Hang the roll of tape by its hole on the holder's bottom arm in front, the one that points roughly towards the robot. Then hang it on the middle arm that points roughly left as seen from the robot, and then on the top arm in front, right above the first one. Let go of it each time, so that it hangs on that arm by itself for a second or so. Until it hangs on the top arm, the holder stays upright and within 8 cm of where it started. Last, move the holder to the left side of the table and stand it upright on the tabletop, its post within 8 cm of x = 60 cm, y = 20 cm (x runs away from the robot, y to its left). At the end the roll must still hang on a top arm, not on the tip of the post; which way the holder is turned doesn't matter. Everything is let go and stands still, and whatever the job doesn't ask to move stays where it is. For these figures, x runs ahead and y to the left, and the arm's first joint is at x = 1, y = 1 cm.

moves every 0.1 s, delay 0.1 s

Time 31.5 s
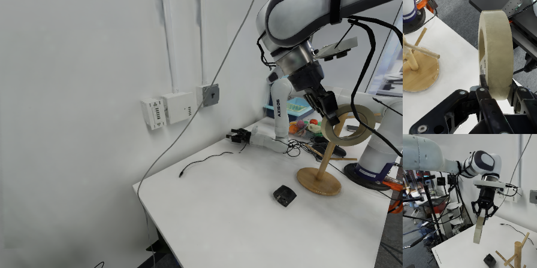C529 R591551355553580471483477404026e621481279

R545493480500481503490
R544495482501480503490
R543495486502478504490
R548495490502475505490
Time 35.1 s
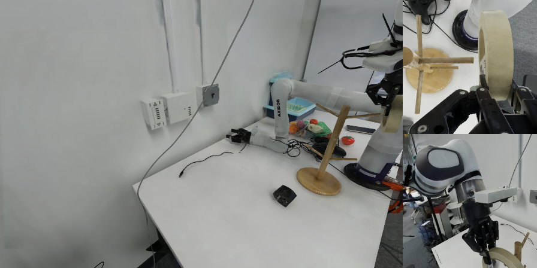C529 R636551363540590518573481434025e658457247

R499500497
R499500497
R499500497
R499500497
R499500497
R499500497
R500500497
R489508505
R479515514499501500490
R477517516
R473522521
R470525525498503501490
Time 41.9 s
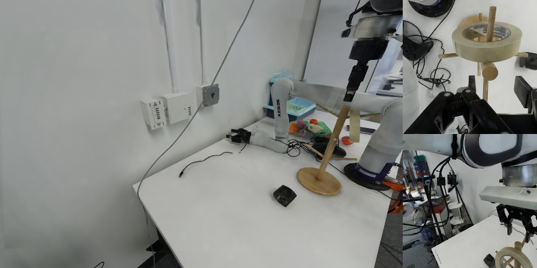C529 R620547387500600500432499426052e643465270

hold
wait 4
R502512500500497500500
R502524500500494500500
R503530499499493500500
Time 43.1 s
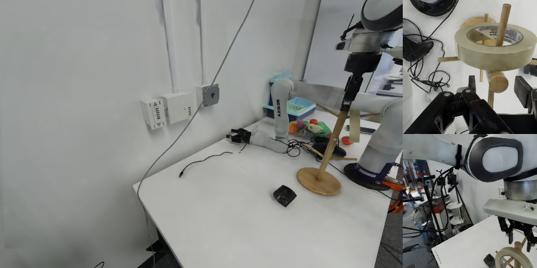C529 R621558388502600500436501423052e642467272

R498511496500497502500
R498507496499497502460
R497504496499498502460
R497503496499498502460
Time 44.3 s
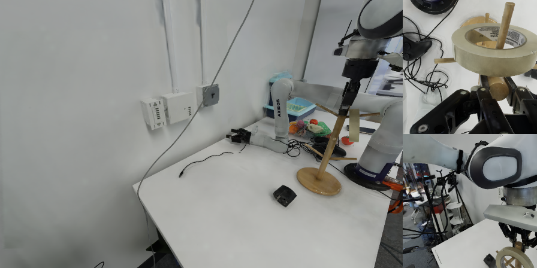C529 R620560388501600500438501422024e641467273

R501501498
R500493498
R500486499
R498472497
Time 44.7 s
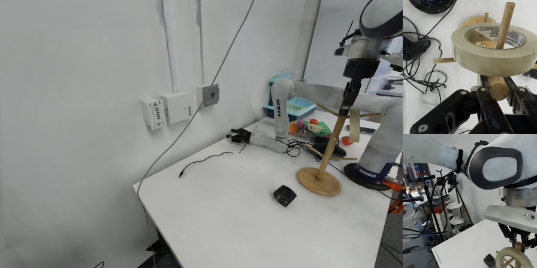C529 R620560388500600499438500422024e642467272

R497459496
R487442489
R477428483
R468435477
R464447473
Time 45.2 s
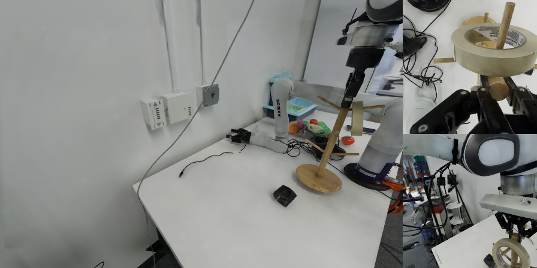C529 R616550385498600498439497421024e643465269

R464461470501502497490
R475474478501502496490
R477481477501502496490
R477484475501503495490
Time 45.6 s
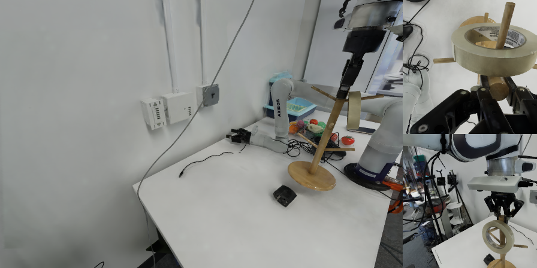C529 R604542377496600499440497420024e644463264

R473484471501503495490
R479483476501503496490
R477483475501503497490
R476484474502503497490
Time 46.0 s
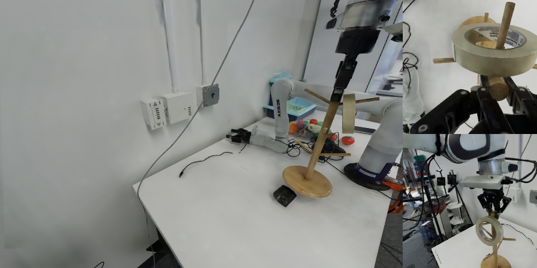C529 R595542371497600498440496420024e644462262

R473484471502503496490
R479485477502503496490
R477485477502503497490
R475485477502503497490
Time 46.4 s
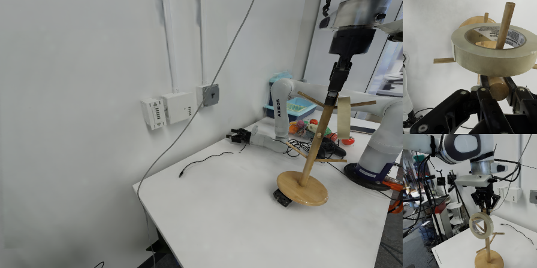C529 R586541363497600497440496420024e644461259

R472486474503503497490
R478486480503503497490
R476486479503503497490
R475486479503503497490
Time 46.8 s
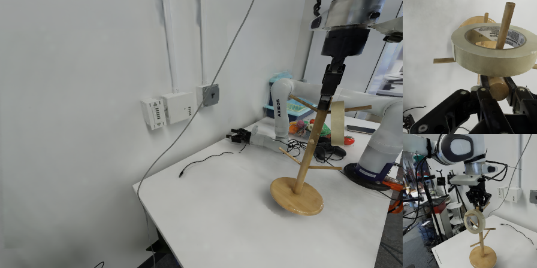C529 R576541355497600496440496420024e643461257

R471486477504503497490
R478486482504503497490
R476486481504503497490
R474486481504503498490
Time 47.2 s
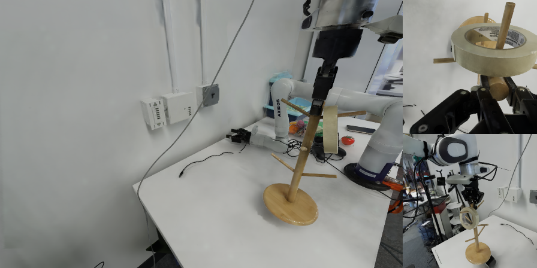C529 R567542348498600496440496420024e641461256

R470486478504503498490
R477486484504503498490
R474487483504503498490
R472488483504503498490
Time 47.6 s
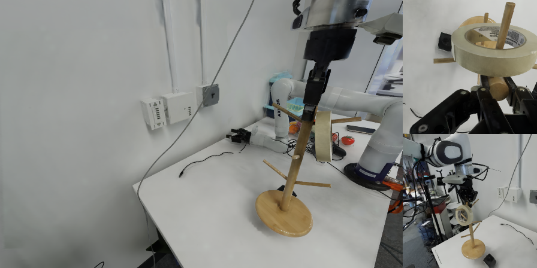C529 R558542340498600496440496420024e640461255

R468489481504503498490
R473489487504503498490
R471492487504503498490
R468495488504504498490
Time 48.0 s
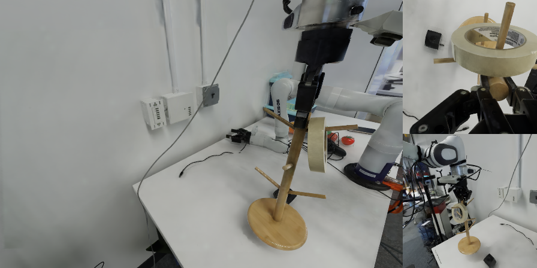C529 R550542333498600496441495420024e638461253

R463497486504504497490
R469495491504503497490
R468499491504503498490
R467502491504503498490
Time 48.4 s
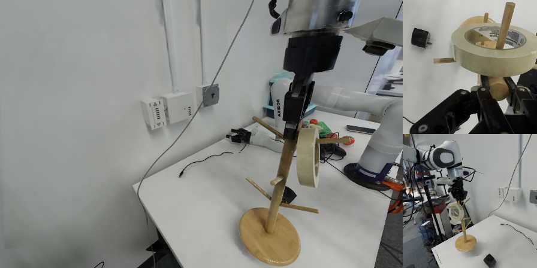C529 R541544325498600496440496420024e636462253

R473500496504503498490
R476503498504503498490
R478505500504503498490
R483505504504503498490
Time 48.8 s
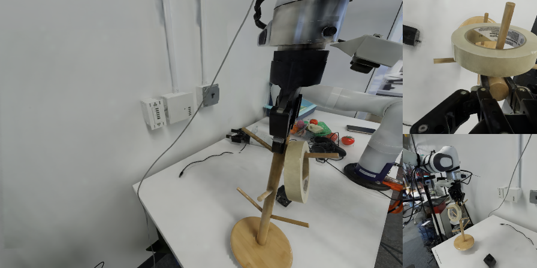C529 R535549321499600496440496420024e632463254

R487506505504503498490
R491505507504503498490
R493504508504503499490
R495503507504503499490
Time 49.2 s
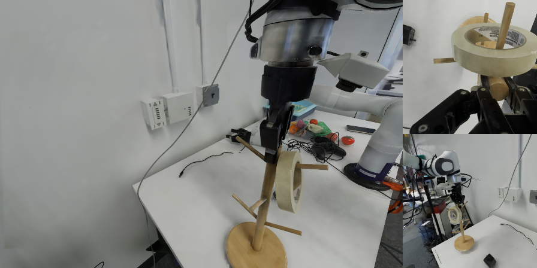C529 R532554320499600496440496420024e630464255

R497502507504503499490
R497500506504503498490
R497499506504503498490
R497498506504503499490
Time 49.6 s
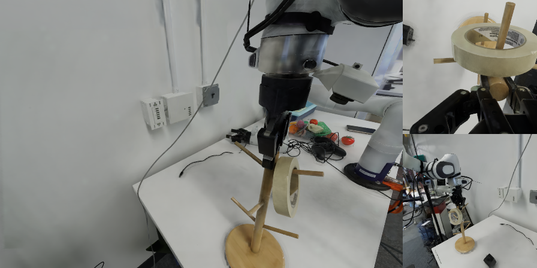C529 R532558320499600496440496420024e629465255

R497497506504503499490
R497496505504503499490
R497495505504503498490
R497495505504503498490
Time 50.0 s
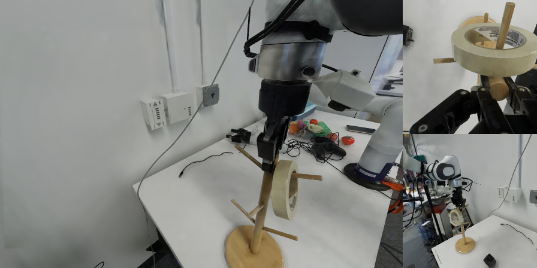C529 R532559320499600496440496420024e629465256

R497496506504502498490
R497497506504502498490
R497498506503502498490
R497499506503502498490
R497501506503502498490
R497501506503502498528
R497501506503502498528
